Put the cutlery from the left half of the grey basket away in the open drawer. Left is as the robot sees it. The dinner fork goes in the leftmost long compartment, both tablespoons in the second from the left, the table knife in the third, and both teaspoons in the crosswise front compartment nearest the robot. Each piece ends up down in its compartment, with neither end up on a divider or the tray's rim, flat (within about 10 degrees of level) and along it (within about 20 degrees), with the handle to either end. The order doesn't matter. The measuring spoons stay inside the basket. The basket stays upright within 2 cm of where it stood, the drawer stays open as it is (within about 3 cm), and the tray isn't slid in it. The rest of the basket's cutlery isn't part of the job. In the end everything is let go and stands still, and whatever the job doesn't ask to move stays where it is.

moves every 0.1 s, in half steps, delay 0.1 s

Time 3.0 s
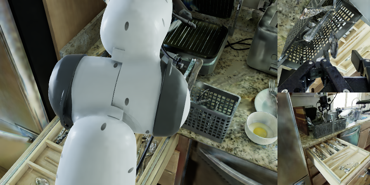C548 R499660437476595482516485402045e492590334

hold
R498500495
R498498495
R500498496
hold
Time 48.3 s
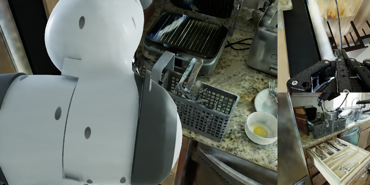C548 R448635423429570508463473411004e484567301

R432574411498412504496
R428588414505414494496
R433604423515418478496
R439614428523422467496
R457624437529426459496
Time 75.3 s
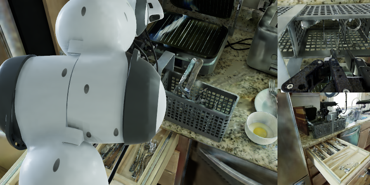C548 R499671445512598517416501554023e481574318

hold
R502496496
R504496495
R504498495
R502500496
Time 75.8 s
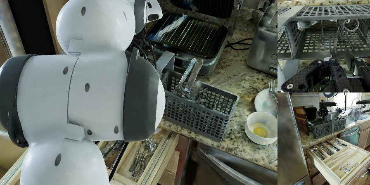C548 R498671445512598516416501554023e480575319

R500500496
R497500496
R497500496
R500500496
R500500496
R502500496
R500500496
R500500496
R500500496
R500500496
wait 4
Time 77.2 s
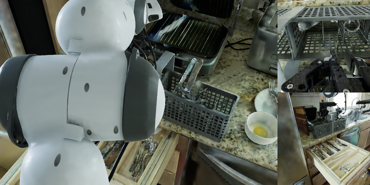C548 R498672445512598515416501555023e480575319

hold
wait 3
R502514505
R503528508
R504554515
R505576522
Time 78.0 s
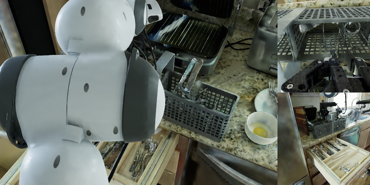C548 R498673444512598515416502554023e480575319

R507580526
R507578528
R507560526
R506544523
R506526521
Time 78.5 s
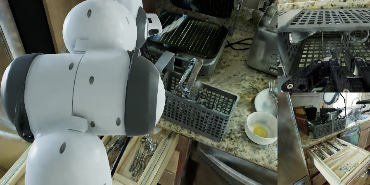C548 R498685445511598515416502554023e481579324

R506516521
R506510521
R505508518
R505508518
R505508518
R505508518
R505508518
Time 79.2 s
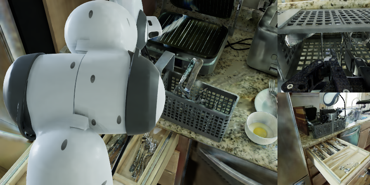C548 R498687446511598515416501554023e481580325

R506506516
R505502512
R504500506
hold
hold
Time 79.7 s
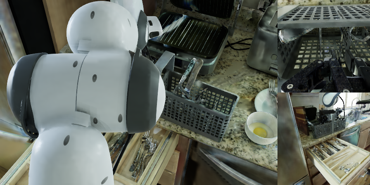C548 R499688448511598516416501554023e481581326

R499498497500500500492
R500498496500500500492
R500500496500500500493
hold
R497500496
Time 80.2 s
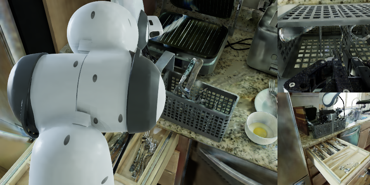C548 R499688448511598516416501554014e481581327

R497500496
R497500496
R500500496
R500500496
R500500496
R500500496500500500486
R499500497500500500486
R499498497500500500488
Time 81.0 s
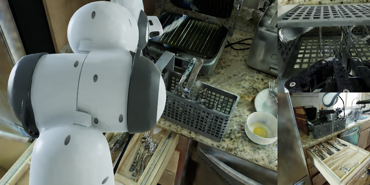C548 R499688449511598516416501554004e481581326

R500500496
R500500496
R500498496
R500498496
R500498496
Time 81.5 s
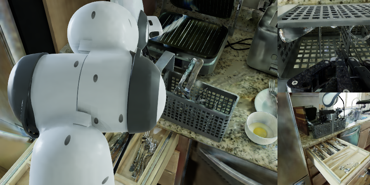C548 R499688448511598516416501554004e481581326

R500498496
R500498496
R498480495503500499496
R495460493505500498496
R493438492509500495496
R490422493512500493496
R489410495518500491496
R489404495522502491496
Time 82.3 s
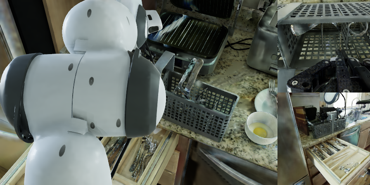C548 R499680447514597520416501554004e481577321

R492396494525502490496
R497392492526502488496
R503382495526500488496
R504378497525500490496
R505370504522500491496
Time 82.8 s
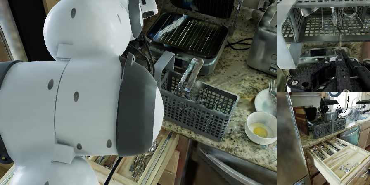C548 R499660446521592534416500554004e479570309

R505364512520500492496
R502402514513502495496
R501444512508502497496
R500478513
R500498513
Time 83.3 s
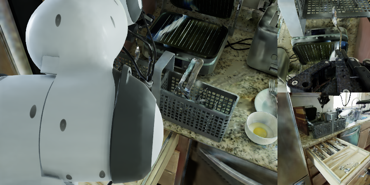C548 R500640446524587543416497553004e478566300

R499502515
R499502515
R499500515
R499498515
R500496513
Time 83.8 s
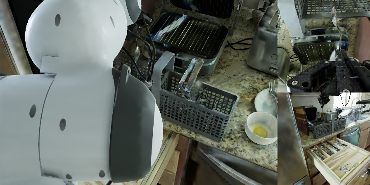C548 R499641446525587543416497554004e478566300

R502496510
R502498505
hold
hold
hold
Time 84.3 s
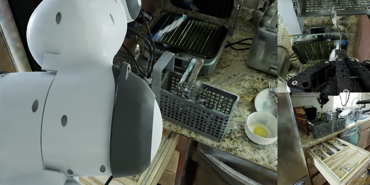C548 R500640448525587543416497554004e478566302

hold
R466512457480486499496
R433524414461472499496
R403536379445458500496
R387540362437452505496
R389552357436448509496
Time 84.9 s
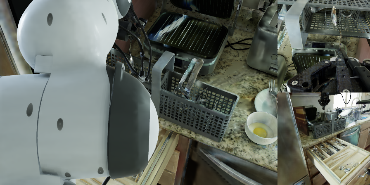C548 R492645437523593527411510544004e477566301

R397566356435446510496
R406584360434444512496
R411598363433442514496
R415610369434442517496
R419618374436442518496
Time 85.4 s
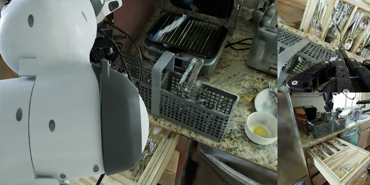C548 R475658411518598491402519507004e474566300

R422622377439444519496
R425624376441444520496
R429624376442442523496
R432624375446440525496
R436624375448438528496
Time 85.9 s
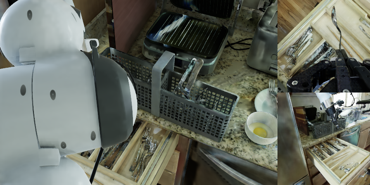C548 R463680389521589459406507467004e471570309

R440624373450438529496
R444624373456434530496
R450626375461432530496
R457628388477430524496
R468630397489428517496
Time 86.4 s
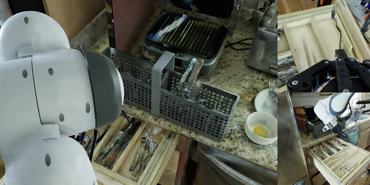C548 R453704367529577444427480434004e467575318

R476622417501436507496
R481612430506446501496
R487596454505464498496
R492586471503480495496
R494578486499492493496
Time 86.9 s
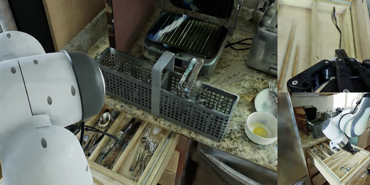C548 R449725355548576456454478414004e460580323

R494578495497498492496
R493558501
R492540503
R492520503
R492508503
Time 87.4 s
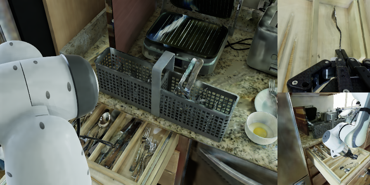C548 R449736353553572456455479413004e457588331

R493502501503500504514
R492500498501500503514
R495500497501500503514
R495500496
R497500496
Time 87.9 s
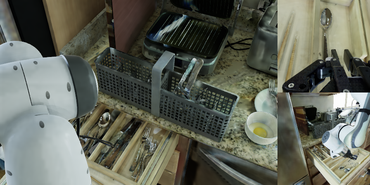C548 R448736354553573456456479413018e457588331

R498500495
R500500496
R501498494
R501498494
R501498494
R500498496
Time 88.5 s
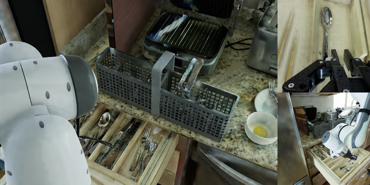C548 R448737354552573456456479413018e457588331

R499496497
R498496499
hold
hold
hold
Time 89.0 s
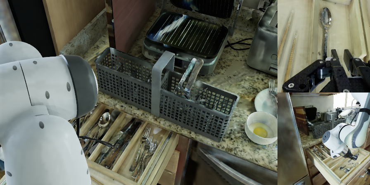C548 R448736354552573456456479413018e457588331

hold
hold
R502462501501500498500
R503422504503502499500
R508378511510510494506
R513348515513516491506
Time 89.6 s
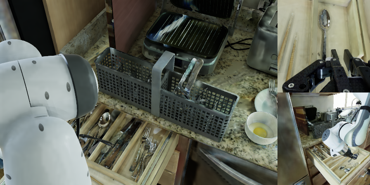C548 R448732354551574456454481413019e458585328

R523332527522526486513
R533328534531534482508
R546334547535540479516
R555340556537546478509
R564352569537550478517
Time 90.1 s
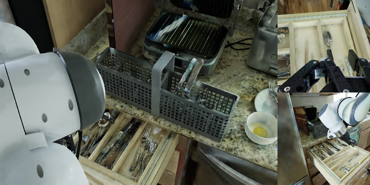C548 R452703362551576460438499421038e463572311

R569360583537552478508
R573374596537554478516
R579384607536554477508
R586400620536556475513
R594410631537556474505
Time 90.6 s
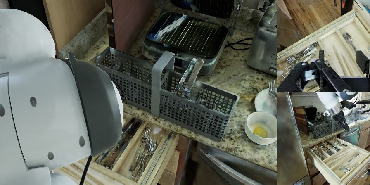C548 R465676378545582464416526452060e469567302

R599428639538558472506
R600442647538560472500
R601466654536564473500
R603484659536566473500
R603510664536568473500
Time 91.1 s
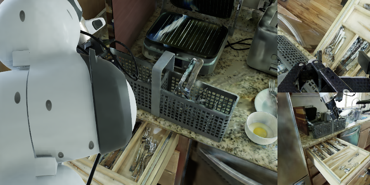C548 R481664399542586470410542492067e472569307

R601528667537570474500
R595554666538572476500
R591572669538572476500
R566562625527552482500
R538546585512530488500
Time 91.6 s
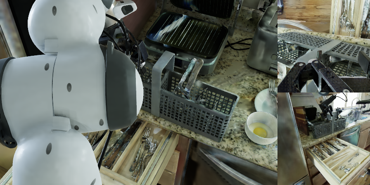C548 R498669425540588474423548541067e473579324

R516526550505514494500
R505510531502508496500
R504504520500506496500
R505506513
R505510509
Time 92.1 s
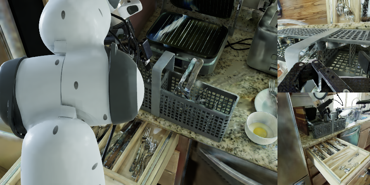C548 R500672432541588475428548551067e474585331

R504510506
R503506504
hold
R503496499
R503494499
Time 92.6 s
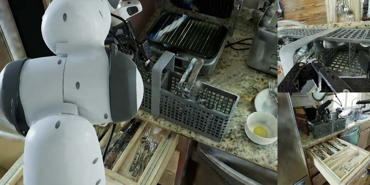C548 R501674433541587473430549551067e474588334

R502494496
R502496496
R502498496
R502498496
R502498496
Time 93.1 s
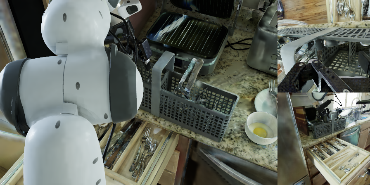C548 R501673434542587473430550551067e473588334

R502498496
R500498496
R500498496
R500498496
R500500496
R500500496
R500502496
R500502496
hold
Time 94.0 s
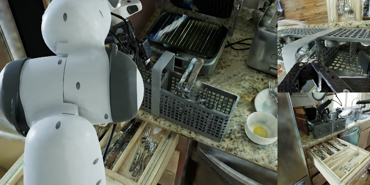C548 R501673433542587473430550551067e474588334

hold
hold
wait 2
R507518499498500504500
R514534494496502505500
R518546491493504505500
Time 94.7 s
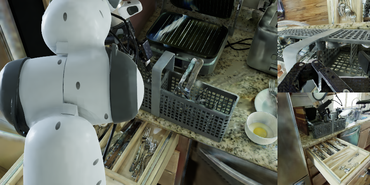C548 R501674432542587472430550551067e474587333

R520554492492504507500
R516558494494504508500
R513562495496502509500
R507554495496502509500
R500544496496502507500
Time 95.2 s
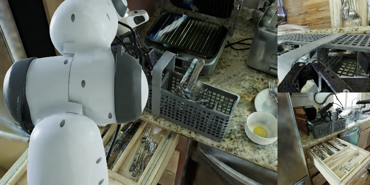C548 R505681429541586468431552550067e475589335

R489526504500502509500
R480514513502500510500
R464502523508500520500
R450494529514498527500
R435482537523496536490
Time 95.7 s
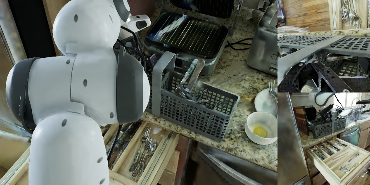C548 R505684429538587468430550551067e476589334

R429472536527492540490
R431472528530492544478
R430482521530490544486
R448492506525492535474
R467494495520494528485
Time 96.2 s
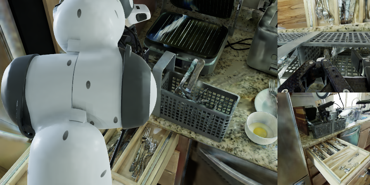C548 R495677435520597485420525555043e478582328

R483496489512496521476
R492496489507496517485
R495498493505496512472
R494500499505498509478
R493502501503498508482
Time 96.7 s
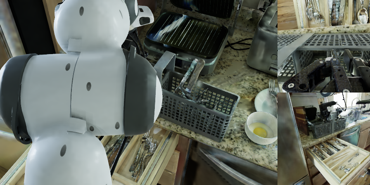C548 R493676433512599492418515555015e480578322

R494502504501498507489
R497504501501498507494
R502506501
R499506502
R499506502
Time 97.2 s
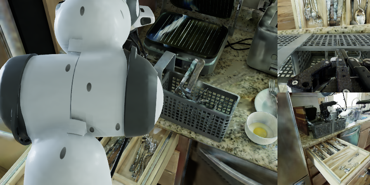C548 R492676433509599493417512554003e480577322

R496506503
R496506503
R496506503
R496506503
R500482504497500501497
R504460506496500505497
R507430508493500505497
R512402512490500506497
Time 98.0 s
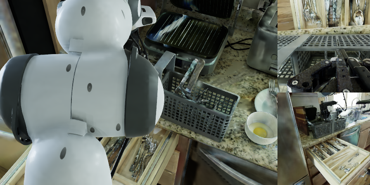C548 R492675433507599492416510554003e480577322

R515378519490500506497
R515366523492500507497
R512358521494502504497
R507358517497502501497
R503354508502502496497
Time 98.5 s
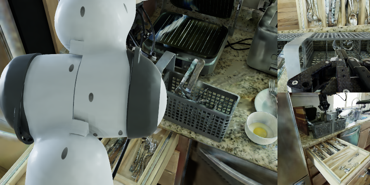C548 R493654434503599489416508553003e481577321

R496352500507500495497
R495390496504500495497
R496426494
R500462496
R503484499
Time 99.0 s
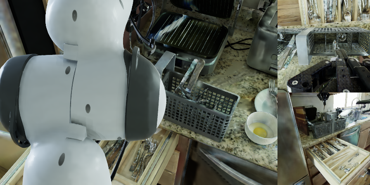C548 R492634434503600493416506553003e481576319

R504490500
R504490500
R505488503
R505490504
R506494505
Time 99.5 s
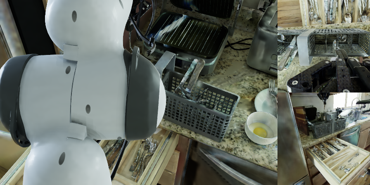C548 R492633434503600492416507553003e481576320

R505498504
R504500502
hold
hold
hold
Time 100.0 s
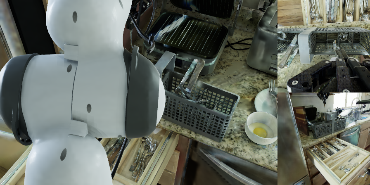C548 R493632434504600491416508553003e481577321

hold
R481506448488490505497
R463512397476478513497
R445524357468466516497
R434534334464458518497
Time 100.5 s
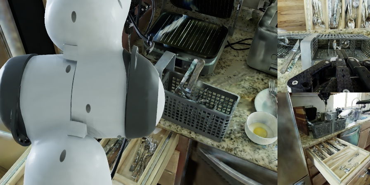C548 R491634428504599484413511549003e480576320

R429550327462454515497
R425564325461450512497
R422582331460444505497
R426594337461440499497
R431604344461434494497
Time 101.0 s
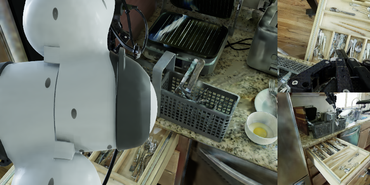C548 R478643402506591460403515519003e477571311

R435610350461430492497
R442614358461426494497
R449618364462424495497
R459622373465422503497
R465624380467420508497
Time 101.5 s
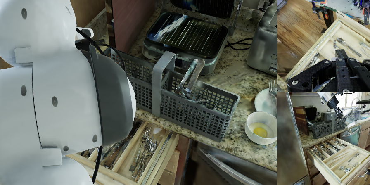C548 R464663378533577445406520472003e471569308

R475628388470420516497
R483630389470420521497
R491632395477424524497
R496632398482428527497
R504626411489442523497
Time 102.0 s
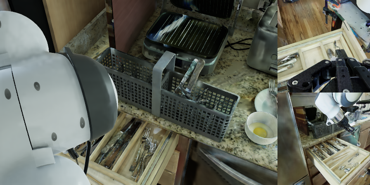C548 R457687360552570452430503429003e466569307

R509614422494452522497
R506596447498468517497
R500582469501478512497
R486570489500488509497
R473564500499492506497
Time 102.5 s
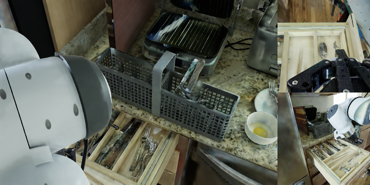C548 R456706351556574462449495414003e465570308

R462564506
R454564513
R451568514
R450576511
R455584509
